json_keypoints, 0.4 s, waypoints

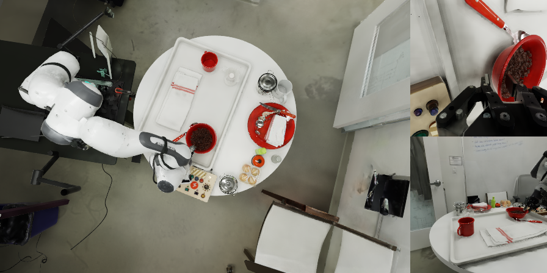R 594 -183 55, 20 52 -83, 30 78 56, 30. Camera 675 -247 1351, -2 11 -99, 99 15 0
{"arm": {"points": [570.5, -245.7, 154.3, 586.6, -202.8, 40.6, 601.6, -163.8, 68.6]}}

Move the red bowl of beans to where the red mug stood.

{"arm": {"points": [573.9, -242.1, 151.4, 591.5, -199.2, 37.9, 606.2, -160.5, 65.9]}}
